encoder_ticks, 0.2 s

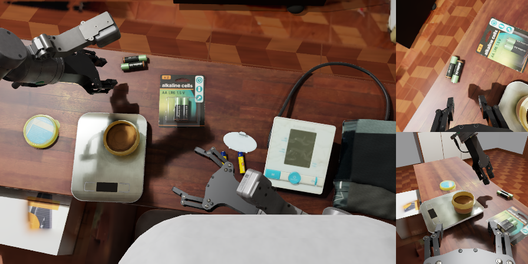R joints 2 47 -69 -111 20 -11 -5, 239 61 110, 45 87 -19, 89 -46 0, 72. L joints -23 57 37 -96 -18 40 -49, 434 231 70, 28 -44 -85, -87 -50 -2, 41. Camera 116 43 878, 25 1 -97, 3 -100 0
2069,2585,1266,786,2274,1920,1986,72,1785,2692,2467,957,1840,2503,1496,41

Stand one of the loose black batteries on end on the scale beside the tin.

2069,2585,1266,786,2274,1920,1986,72,1529,2556,2679,1063,2029,2619,1340,31
